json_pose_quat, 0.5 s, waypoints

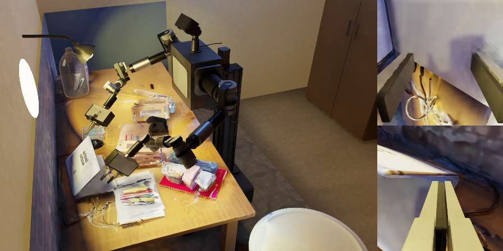R 710 -7 158, 75 48 -46, 53 -85 -3, 0. L 678 294 53, 76 4 -65, -65 -5 -76, 40. Base. Head 9 52. Camera 795 1689 1300, -31 -76 -56, -93 38 0
{"right": {"position": [0.710, -0.007, 0.158], "rotation": [0.155, -0.823, -0.226, -0.497], "gripper": 0.000}, "left": {"position": [0.678, 0.294, 0.053], "rotation": [0.303, -0.663, 0.620, -0.290], "gripper": 0.040}, "base": [0.000, 0.000, 0.000], "head": [0.151, 0.901]}

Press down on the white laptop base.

{"right": {"position": [0.681, 0.080, 0.135], "rotation": [0.176, -0.797, -0.273, -0.510]}, "left": {"position": [0.678, 0.295, 0.053], "rotation": [0.304, -0.663, 0.619, -0.291]}, "base": [0.000, 0.000, 0.004], "head": [0.149, 0.901]}
